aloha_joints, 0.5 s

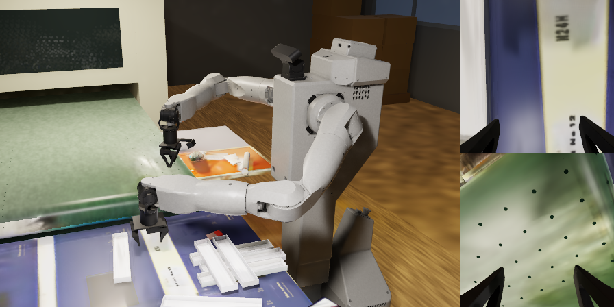R joints -86 -63 92 110 4 14 86, 525 -251 193, 0 0 -100, 48 88 0, 62. L joints 63 40 -66 -73 -5 26 82, 694 195 93, -2 -24 -97, -100 3 1, 71. Torso joints -450. Base. Camera 888 1659 936, -29 -89 -34, -95 31 0
[1.100, 0.699, -1.157, -1.280, -0.094, 0.460, 1.440, 0.79, -1.510, -1.093, 1.598, 1.923, 0.076, 0.241, 1.498, 0.69, -0.450, 0.000, 0.000, 0.000]

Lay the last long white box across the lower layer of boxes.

[1.230, 0.509, -1.288, -1.019, -0.135, 0.399, 1.447, 0.80, -1.510, -1.093, 1.598, 1.923, 0.076, 0.241, 1.498, 0.68, -0.450, 0.000, 0.000, 0.000]
